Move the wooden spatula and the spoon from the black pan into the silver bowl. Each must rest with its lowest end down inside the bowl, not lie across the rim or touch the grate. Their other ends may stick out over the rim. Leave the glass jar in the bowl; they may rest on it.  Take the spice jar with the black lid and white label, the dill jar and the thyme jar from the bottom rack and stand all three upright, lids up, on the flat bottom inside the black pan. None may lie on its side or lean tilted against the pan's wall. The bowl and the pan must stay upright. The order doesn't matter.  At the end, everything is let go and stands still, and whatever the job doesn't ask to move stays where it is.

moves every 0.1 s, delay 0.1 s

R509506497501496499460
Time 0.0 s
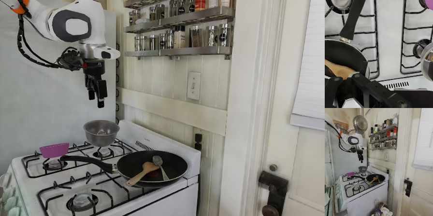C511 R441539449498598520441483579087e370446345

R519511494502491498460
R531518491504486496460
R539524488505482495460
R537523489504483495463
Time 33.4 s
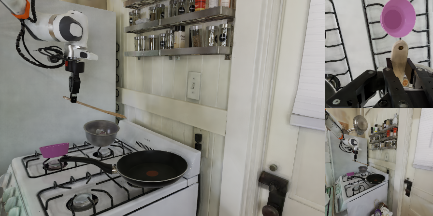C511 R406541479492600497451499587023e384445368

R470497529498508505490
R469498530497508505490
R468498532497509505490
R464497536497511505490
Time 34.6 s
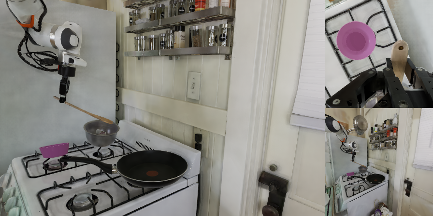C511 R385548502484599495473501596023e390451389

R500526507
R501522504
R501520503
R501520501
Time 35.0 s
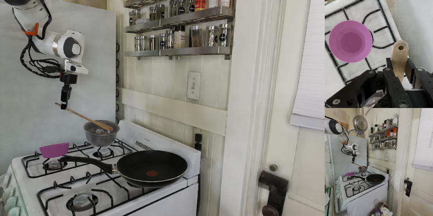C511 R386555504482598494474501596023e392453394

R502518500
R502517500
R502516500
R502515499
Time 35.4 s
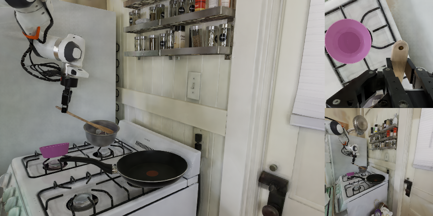C511 R386559505482598494474501596023e392454395

R502515499
R502513499
R502510499
R501507499
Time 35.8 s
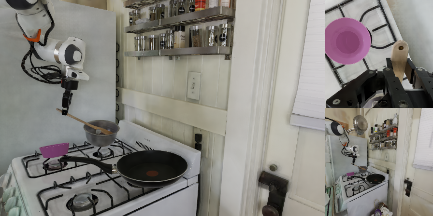C511 R386562505482598494474501597023e393454396

R501506498
R501505498
R501504498
R500502498
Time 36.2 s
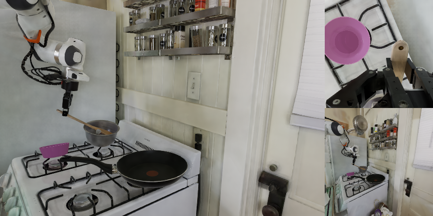C511 R387563505483598495474500597023e393455397

R499500498
R499499497
R499499497
R500498497
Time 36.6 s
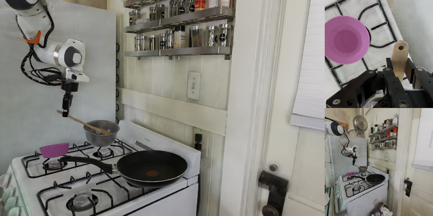C511 R387564505483598495474500597023e392454396

R500498498
hold
hold
hold
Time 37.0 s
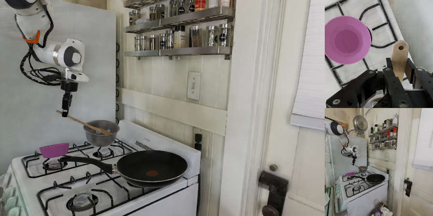C511 R386564504483598495474500596023e392454396

hold
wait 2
R499500500500501500523
R499500500500501500523
R499500500500501500523
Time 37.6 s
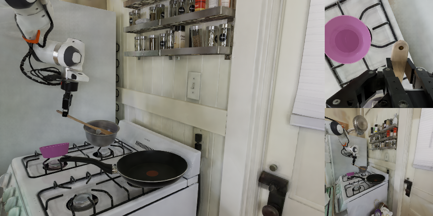C511 R387563504483599496474500596026e392454396

R499500500500501500516
R499500500500501500507
hold
hold
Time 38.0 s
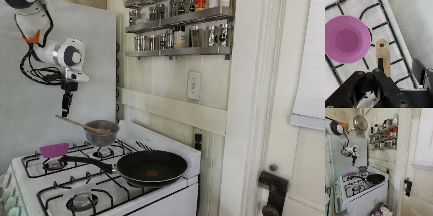C511 R387563505483599496474500596046e392454396

hold
hold
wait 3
R500489501
R500478501
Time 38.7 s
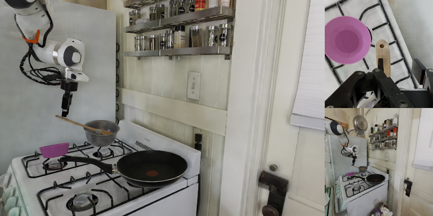C511 R386563504483599496474500597046e392454395

R502460500
R504445498
R516437494500497497509
R528435491502496494509
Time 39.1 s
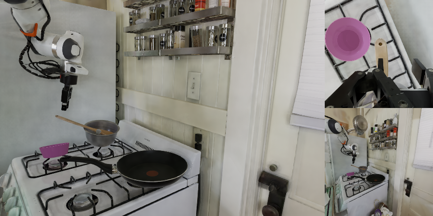C511 R387553505484599498475498597046e391452391

R544442485503494491508
R556449480504492487500
R564454477505490485500
R565457475505489485500
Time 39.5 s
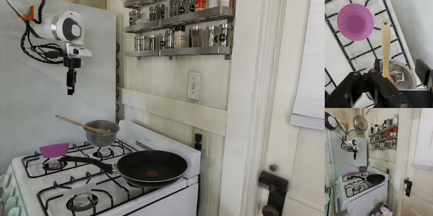C511 R398535502493600504472494596055e388448382

R564459473505489484500
R564459473505489484500
R564459473506489483500
R564459475506489483500
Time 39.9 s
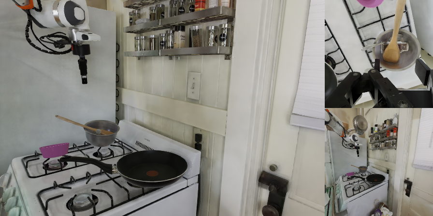C511 R416521496506599511464492593055e386445372

R564460476506489483500
R564460477506490483500
R564460478506490483500
R564460478506489483500
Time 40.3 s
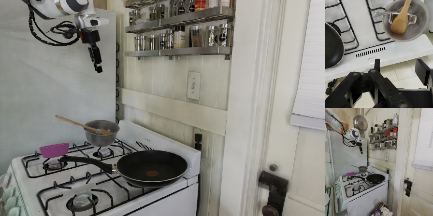C511 R434508490520596520457490590055e383444362

R563459478506489482500
R563459478506489482500
R563459478506490482500
R563459478505490482500
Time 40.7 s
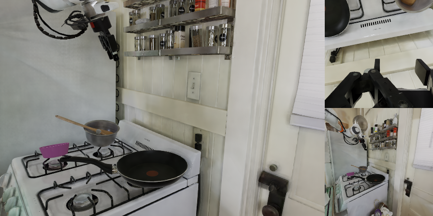C511 R453494484532590531449489585055e381444355

R563459478505490482500
R563459479504490482500
R563459480504490481500
R563458481504490481500
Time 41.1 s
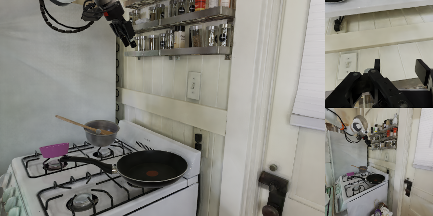C511 R471481477542580542441489580055e380444350

R562459481503490481500
R562459481503490482500
R561458483504490482500
R561456485504490483500
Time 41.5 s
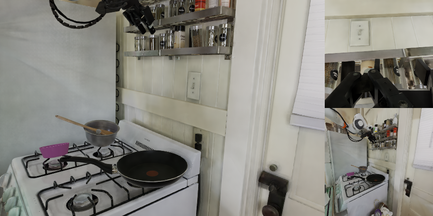C511 R489468470551569552434493575055e381445347

R544467493501493487500
R526480502499495491500
R512490511497496494500
R507496515497496496500
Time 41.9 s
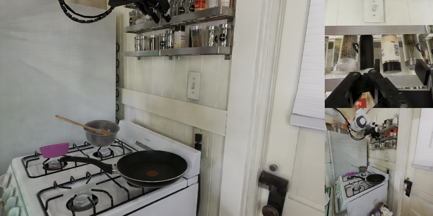C511 R500460464556560557431496572055e382445346

R507497514496496496500
R509497512496497497500
R509497510497498497500
R507498507498499498500
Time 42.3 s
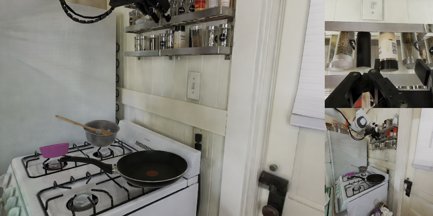C511 R501459466556560557429499570055e383444347

R504499503
hold
R499499498
R498500497
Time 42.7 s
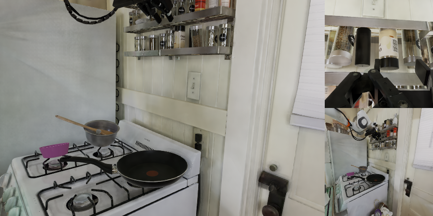C511 R503459468556560557428501570055e385444350

R498500497
R497501497
R497501497
R497501497
R497501497
R498501497
R498502498
R498503498
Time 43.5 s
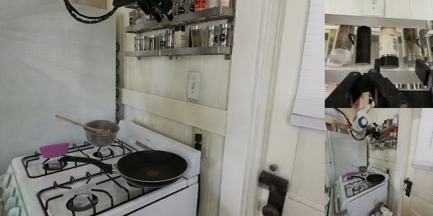C511 R503458468556560557428501570055e385444349

R498503499
R498503499
R498502499
hold
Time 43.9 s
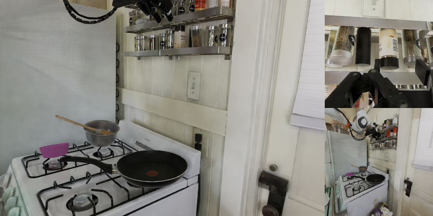C511 R502459468556560557428501570055e384444349

hold
hold
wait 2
R506507504
R511513508501500500500
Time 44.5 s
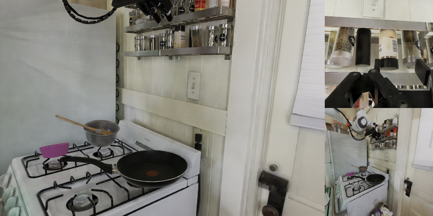C511 R502459467556560557428501570055e384444349

R520523515
R529529521502499498500
R527523520502499497500
R529523522502499496500
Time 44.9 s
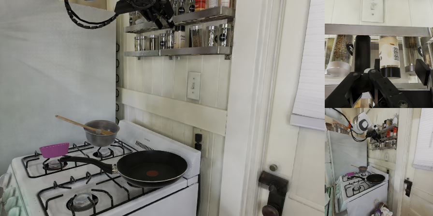C511 R505465470555561557429499570055e386444352

R528521525502498496500
R528519527501498496500
R528519528501498496500
R526513527500498496500
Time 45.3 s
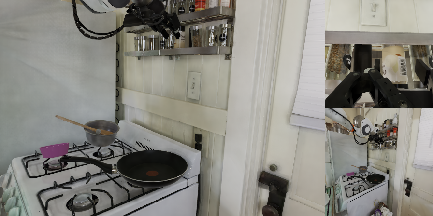C511 R511473474555560558429498570055e391444358

R524507525500499496500
R519500520500499496500
R514495516501499496500
R511493512501499496500
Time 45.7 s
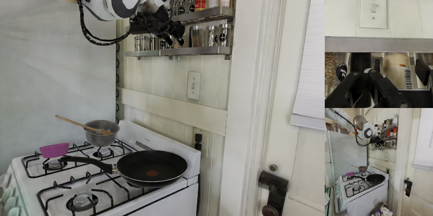C511 R515478478555560558429498570055e394445363

R509492510501498497500
R509493509500498497500
R509494509500498497500
R508496509500499497460
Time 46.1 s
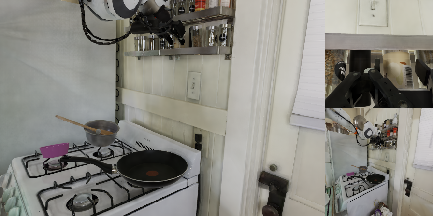C511 R516477479555559559428498570055e395445364

R506498507500500498460
R503499504500500499460
R501499501500500499460
R500500499500500500460
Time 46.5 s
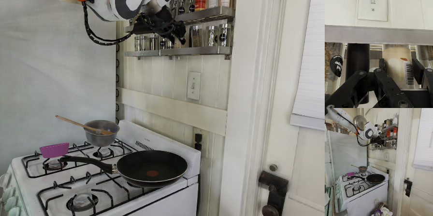C511 R518477481556558559428500569043e396445366

R499500498500500500460
R499500498
R499500498
R498500499
R498500499
R497499500500495499490
R496499500501490499490
R495499501502485498490
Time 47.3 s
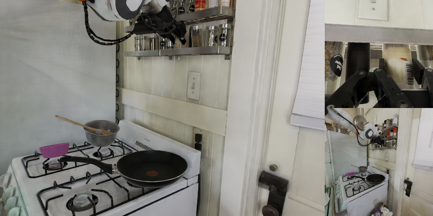C511 R518477482555558560426500567043e396445366

R494498502502482497490
R493498502503482494490
R492497503504484492490
R492497503506486490490
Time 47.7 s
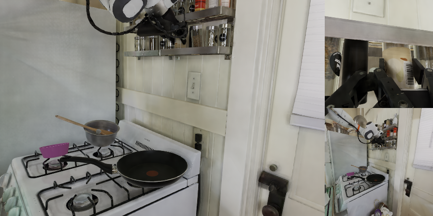C511 R518476482547553570416502555043e397445366

R492496502508489488490
R493496500509491487490
R494498498509493486490
R493499497509495486490
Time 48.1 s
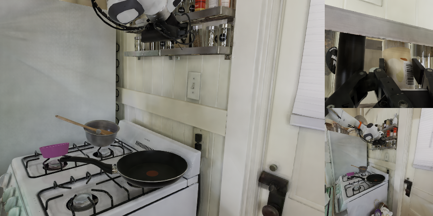C511 R517475484544541580411508545043e397445366

R492499495510496485490
R491499494510498485490
R491498493511498485490
R490498492511499485490
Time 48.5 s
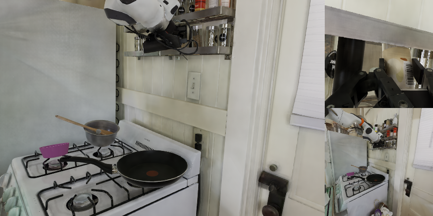C511 R517475484546525585411516544043e397445365

R489498492511499485490
R488498492511498486490
R487498490511498487490
R486493488508498491490
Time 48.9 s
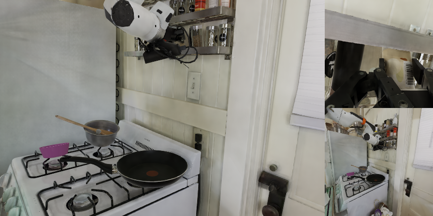C511 R516475483550509586415524547043e397445363

R484488486505498494490
R477477481502498498490
R470467477501498500490
R459462469497498504490
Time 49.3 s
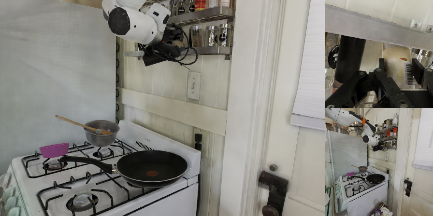C511 R514473480550503587416527548043e395445359

R450461463495498509490
R458471470497497508490
R469482480500498506490e484503465
R481496488501498504490e488502481
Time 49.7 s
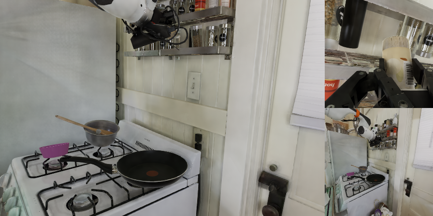C511 R505462473550509586415526546043e391445348

R489505494500498503490
R492505497499499503490
R493502498
R494499498
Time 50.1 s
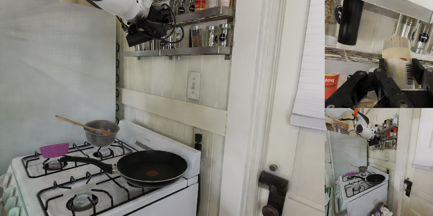C511 R502463471549510587414524545043e389445344

R496497497
R498497497
R499498497
hold
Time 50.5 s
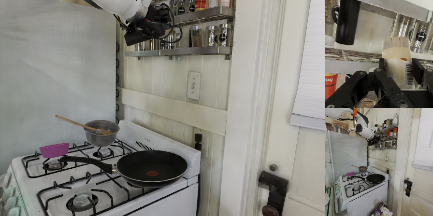C511 R501462470548511587414523545043e389445344

hold
hold
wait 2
R501514497498498501490
R502528493496496503490
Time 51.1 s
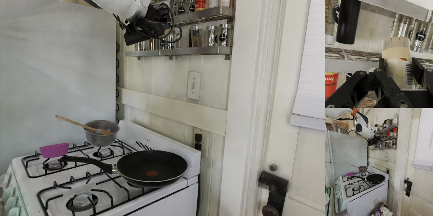C511 R501462470548511587414523545043e388445343

R503540488495494505490
R502545486495492506490
R500547484495491506490
R498534488497493505490
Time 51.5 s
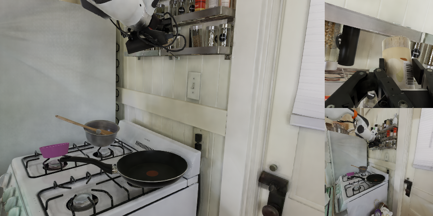C511 R502474467544519588411523539043e389445342

R497533488497493505490
R498534488496493505490
R499539486496492505490
R500531488497494504490
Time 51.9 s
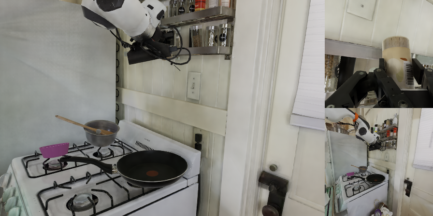C511 R502486463537526589408520532043e390446341

R501533487497494505490
R502536488496493505490
R503541487495492506490
R505534490496494505490
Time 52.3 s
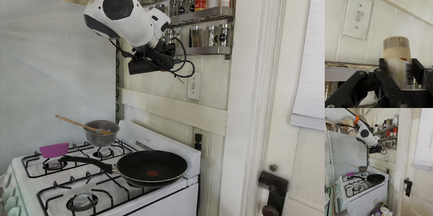C511 R501497459530532590405517525043e390446340

R506535489495495505490
R506537490495494505490
R506542488494493505490
R507534490496495504490
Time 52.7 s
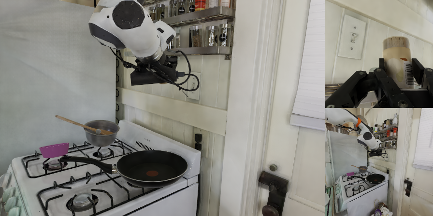C511 R501508455522539589403514519043e392446342

R508536489495495504490
R507537489495494504490
R508542487494493505490
R508533490495495504490
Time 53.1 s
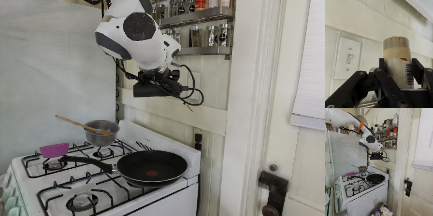C511 R501520451515545588401509512043e394445347

R510535490495495503490
R510535491495494502490
R511540490495493502490
R514531492496495500490
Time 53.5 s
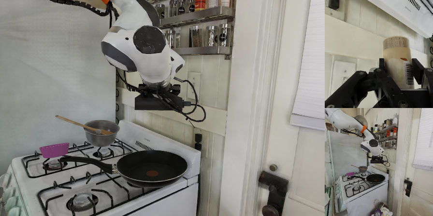C511 R500532448508550586400503507043e398445352

R515533493496495500490
R515535495497495499490
R515539495497495499490
R516531496498496498490
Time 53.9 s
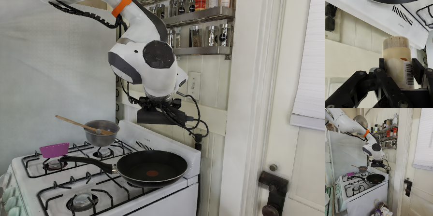C511 R500544444501555583400499502043e402446360

R517533498499497498490
R518534500501498497490
R517539501501498497490
R517532501501498497490
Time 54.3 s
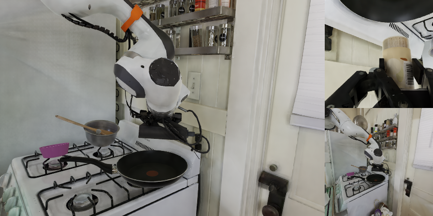C511 R500556443498557582400497499043e406448369

R517534502501499496490
R518535504502499496490
R517539505502499495490
R517532505502499495490e524519527
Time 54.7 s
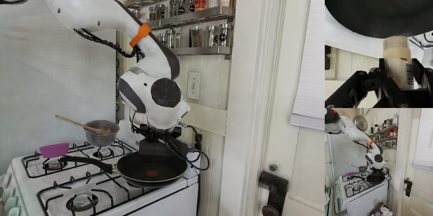C511 R500567442496558581400496499043e411452378

R517533505502499495490e525520525
R517529506503499495490
R517527505503500495490
R517524505503500495490
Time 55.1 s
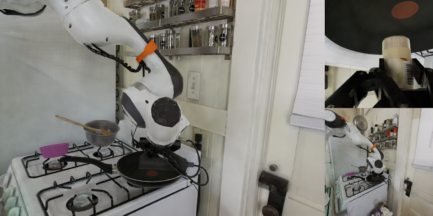C511 R500579442496559581400496498043e417456385

R517520505503500495490
R516515506503500495490
R517511505503500495490
R516508505503500495490
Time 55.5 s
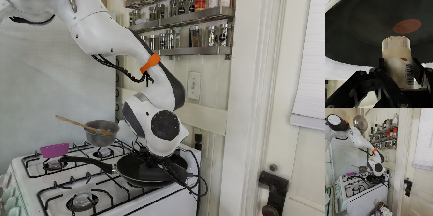C511 R500586442496559581400495498043e421460389

R516506505503500495490
R516506505503500495490
R516506505504500495490
R516506505504500495490
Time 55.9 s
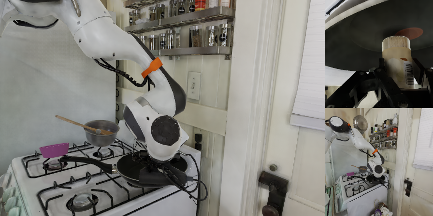C511 R500589442496559580400495498043e422461390

R515503505503500495490
R515501505503500495490
R515498505503500495490
R515498505503500495490
